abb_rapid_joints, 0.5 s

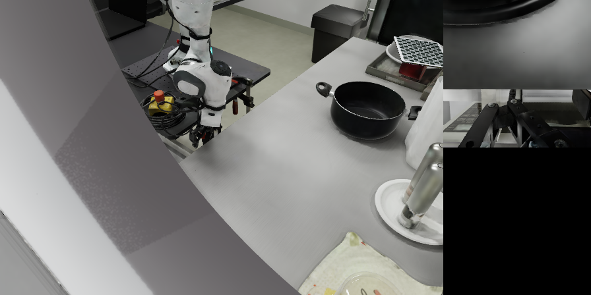R joints -39 35 -9 -149 -72 173 29, 210 -204 -45, -25 -5 -97, 4 100 -6, 59. Camera 891 -884 783, -49 57 -67, 76 65 0
MoveAbsJ [-38.5,35.5,-9.3,-149.0,-71.9,173.0,29.1], vmax, fine, tool0;
g_MoveTo 58.6;

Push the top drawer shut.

MoveAbsJ [-38.1,36.6,-9.5,-148.0,-72.0,173.2,29.4], vmax, fine, tool0;
g_MoveTo 57.9;
